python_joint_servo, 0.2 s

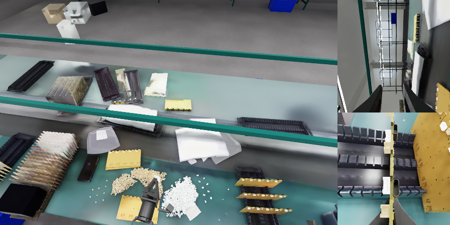R joints 28 -46 0 68 0 47 57, 242 -476 75, 21 76 -62, 98 -11 19, 2. L joints -19 30 -36 -94 -65 21 -31, 414 123 195, 97 -25 -1, 0 1 -100, 26. Torso joints -65. Base. Camera 158 60 965, 66 0 -76, 0 -100 0
right.servo_j([0.495, -0.806, 0.008, 1.195, -0.002, 0.823, 0.999])
right.gripper.move(0.002)
left.servo_j([-0.323, 0.530, -0.623, -1.637, -1.140, 0.368, -0.538])
left.gripper.move(0.026)
torso.move(-0.065)
base.move(0.000, 0.000, 0.000)

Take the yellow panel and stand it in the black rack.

right.servo_j([0.466, -0.808, 0.024, 1.174, -0.026, 0.819, 1.039])
right.gripper.move(0.000)
left.gripper.move(0.027)
